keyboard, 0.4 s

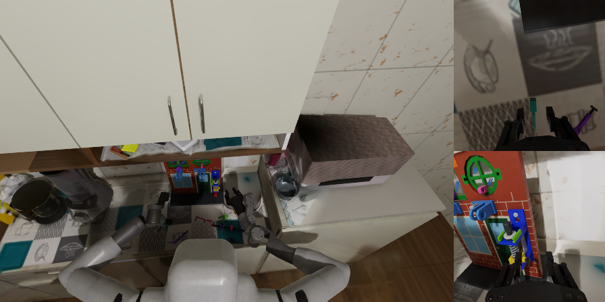R 39 1022 582, -41 4 91, 90 16 40, 34. L -292 1181 478, 0 97 25, 100 0 -3, 34. Camera 1231, 2 77 63, 100 -2 0

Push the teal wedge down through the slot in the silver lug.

R> x1 L> f5 w1
